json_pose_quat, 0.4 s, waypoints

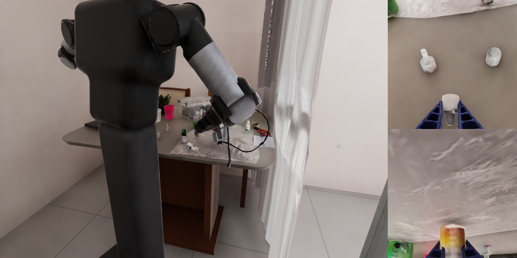R 351 -31 20, 17 62 -77, -97 26 0, 16. L 283 231 52, 20 -83 -53, -98 -20 -5, 16. Camera -519 -638 442, 76 55 -35, 59 -81 0
{"right": {"position": [0.351, -0.031, 0.020], "rotation": [0.272, -0.573, 0.744, 0.208], "gripper": 0.016}, "left": {"position": [0.283, 0.231, 0.052], "rotation": [0.291, 0.669, -0.561, 0.390], "gripper": 0.016}}

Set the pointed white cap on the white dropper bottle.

{"right": {"position": [0.349, -0.029, 0.019], "rotation": [0.273, -0.576, 0.740, 0.214], "gripper": 0.000}, "left": {"position": [0.284, 0.226, 0.055], "rotation": [0.289, 0.661, -0.571, 0.392], "gripper": 0.000}}
